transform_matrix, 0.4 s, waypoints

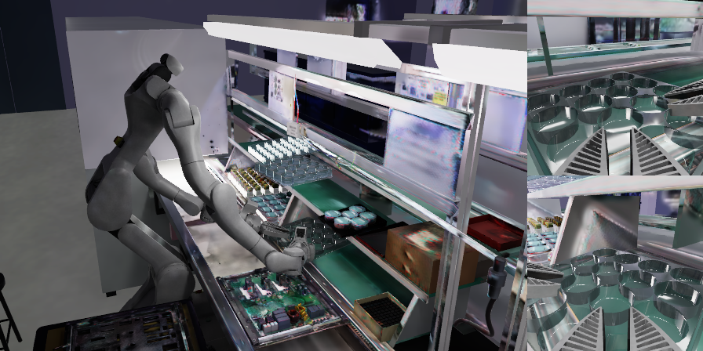R 482 -230 28, 55 77 -33, 81 -59 0, 27. L 447 -106 29, 86 -42 -29, -44 -90 0, 26. Camera -308 -1707 937, 36 87 -34, 93 -38 0
right matrix: 0.194 0.810 0.553 0.482 0.263 -0.586 0.766 -0.230 0.945 -0.003 -0.326 0.028; gripper: 0.027
left matrix: 0.259 -0.438 0.861 0.447 -0.131 -0.899 -0.418 -0.106 0.957 -0.005 -0.290 0.029; gripper: 0.026

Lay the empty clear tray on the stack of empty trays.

right matrix: 0.191 0.810 0.554 0.481 0.263 -0.586 0.766 -0.229 0.946 0.000 -0.325 0.028; gripper: 0.000
left matrix: 0.260 -0.439 0.860 0.448 -0.130 -0.899 -0.419 -0.105 0.957 -0.003 -0.291 0.028; gripper: 0.000
